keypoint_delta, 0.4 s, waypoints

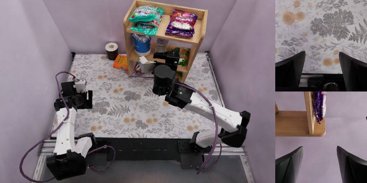R 152 490 470, 22 1 98, -1 -100 1, 66. L -317 796 389, 0 83 55, 100 0 -1, 68. Camera 951, -1 86 51, 100 2 0

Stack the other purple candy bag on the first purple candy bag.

done
